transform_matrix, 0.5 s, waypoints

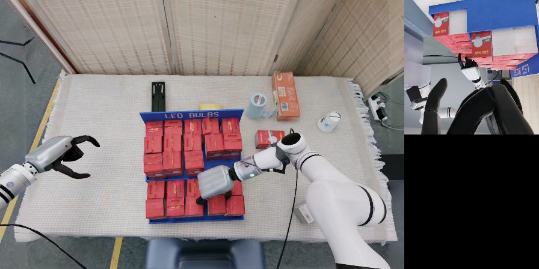R 306 -43 124, -63 -14 -76, -20 98 -1, 70, tips -37 85 127, -48 144 137, -41 83 78, -53 81 63, -67 76 50. L 399 315 268, -11 -86 -50, 99 -14 2, 81, tips 33 78 133, 49 145 142, 41 79 82, 51 81 63, 66 81 50. Camera 217 -2 872, 40 0 -92, -1 -100 0
right matrix: -0.746 -0.201 -0.635 0.306 -0.147 0.979 -0.138 -0.043 0.650 -0.010 -0.760 0.124; gripper: 0.070; thumb: -0.037 0.085 0.127; index: -0.048 0.144 0.137; middle: -0.041 0.083 0.078; ring: -0.053 0.081 0.063; little: -0.067 0.076 0.050
left matrix: 0.087 0.990 -0.114 0.399 0.492 -0.143 -0.859 0.315 -0.866 0.019 -0.499 0.268; gripper: 0.081; thumb: 0.033 0.078 0.133; index: 0.049 0.145 0.142; middle: 0.041 0.079 0.082; ring: 0.051 0.081 0.063; little: 0.066 0.081 0.050

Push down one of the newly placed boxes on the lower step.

right matrix: -0.747 -0.201 -0.634 0.305 -0.146 0.980 -0.138 -0.044 0.649 -0.011 -0.761 0.127; gripper: 0.077; thumb: -0.037 0.086 0.127; index: -0.048 0.143 0.137
left matrix: 0.087 0.990 -0.114 0.399 0.494 -0.142 -0.858 0.315 -0.865 0.018 -0.501 0.268; gripper: 0.088
